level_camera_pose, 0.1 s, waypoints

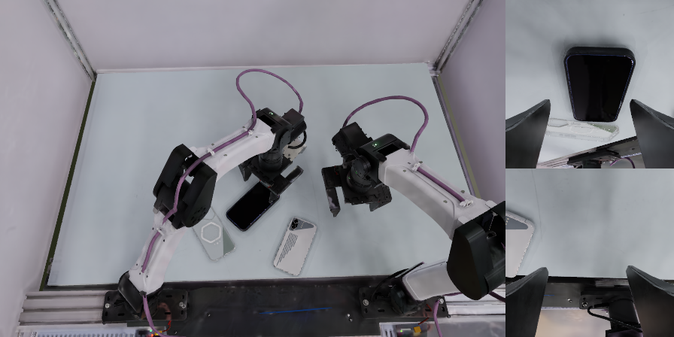R 228 866 370, 1 99 15, 99 -3 14, 88. L 2 920 453, -1 100 1, 72 1 -69, 88. Camera 972, -2 87 48, 100 2 0
R557716342501599515599497514088 L501730363499600501572501431088

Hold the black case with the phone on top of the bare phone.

R556715344497598518599500516088 L501732362498600500572501430088
